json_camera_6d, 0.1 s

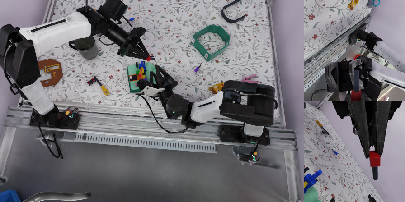R 14 -115 778, -37 -88 28, 58 -46 -68, 35. L -25 -168 743, 80 53 29, 52 -37 -77, 10. Camera 854, 1 -31 -95
{"right": {"position": [0.014, -0.115, 0.778], "rotation": [-0.727, 0.090, -0.681, 0.576, -0.459, -0.676], "gripper": 0.035}, "left": {"position": [-0.025, -0.168, 0.743], "rotation": [0.300, -0.761, 0.576, 0.522, -0.374, -0.766], "gripper": 0.010}}

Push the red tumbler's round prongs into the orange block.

{"right": {"position": [-0.003, -0.090, 0.782], "rotation": [-0.589, -0.051, -0.807, 0.694, -0.543, -0.472], "gripper": 0.036}, "left": {"position": [-0.032, -0.159, 0.754], "rotation": [0.351, -0.841, 0.412, 0.505, -0.201, -0.839], "gripper": 0.000}}
